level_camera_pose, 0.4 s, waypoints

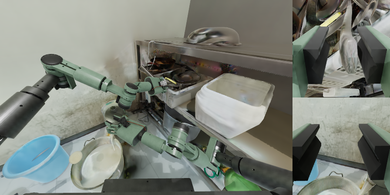R -187 382 332, -82 16 55, 57 7 82, 35. L 123 309 578, 56 36 74, 30 75 -59, 25. Base. Camera 1123, -1 58 81, 100 2 0
R453595333418516555557507582035 L531577395556536574530575441025 B500500500

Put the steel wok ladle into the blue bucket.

R453595333418516555557507582037 L531578395556536574529575441000
